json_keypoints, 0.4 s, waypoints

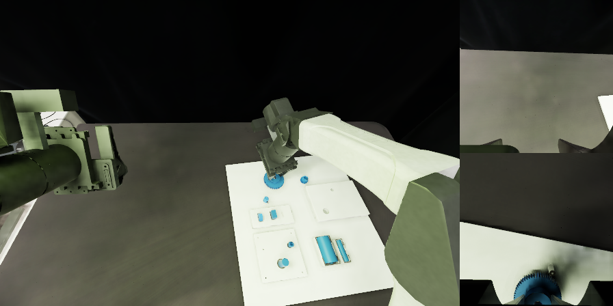R 406 -137 37, 25 6 -97, 27 -96 0, 30. L 333 245 234, 74 -1 -67, -1 -100 0, 72. Camera 142 13 564, 56 -3 -83, -5 -100 0
{"right": {"points": [376.7, -144.5, 153.0, 399.4, -112.7, 36.8, 412.8, -161.0, 37.0]}, "left": {"points": [244.2, 246.4, 314.6, 332.7, 199.2, 234.2, 334.0, 291.4, 234.3]}}

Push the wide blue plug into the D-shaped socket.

{"right": {"points": [376.0, -144.8, 145.2, 402.2, -128.0, 28.9, 407.6, -147.3, 29.1]}, "left": {"points": [244.2, 246.5, 314.1, 332.6, 199.3, 233.5, 333.8, 291.5, 233.6]}}
